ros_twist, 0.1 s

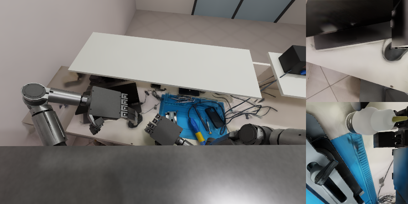R 217 -14 52, 20 4 -98, -96 -20 -21, 24, tips -108 -52 142, -114 -82 139, -89 -98 140, -51 -80 42, -35 -101 42. L 241 225 217, -6 50 -86, 72 -58 -39, 164, tips -105 6 160, -200 183 117, -177 207 118, -47 84 39, -29 104 39. Base. Camera 37 0 800, 47 0 -88, 0 -100 -1

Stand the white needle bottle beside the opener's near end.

right_twist: {linear: {x: 0.000, y: 0.000, z: 0.000}, angular: {x: 0.00, y: 0.00, z: 0.00}}
right_gripper: {position: 0.032}
right_thumb: {thumb_x: 0.000, thumb_y: 0.000, thumb_z: 0.000}
right_index: {index_x: -0.005, index_y: -0.010, index_z: 0.030}
right_middle: {middle_x: -0.020, middle_y: -0.026, middle_z: 0.028}
right_ring: {ring_x: 0.000, ring_y: 0.000, ring_z: 0.000}
right_little: {little_x: 0.000, little_y: 0.000, little_z: 0.000}
left_twist: {linear: {x: 0.000, y: 0.000, z: 0.000}, angular: {x: 0.00, y: 0.00, z: 0.00}}
left_gripper: {position: 0.162}
left_thumb: {thumb_x: 0.000, thumb_y: 0.000, thumb_z: 0.000}
left_index: {index_x: 0.000, index_y: 0.000, index_z: 0.000}
left_middle: {middle_x: 0.000, middle_y: 0.000, middle_z: 0.000}
left_ring: {ring_x: 0.000, ring_y: 0.000, ring_z: 0.000}
left_little: {little_x: 0.000, little_y: 0.000, little_z: 0.000}
cmd_vel: {linear: {x: 0.000, y: 0.000}, angular: {z: 0.00}}
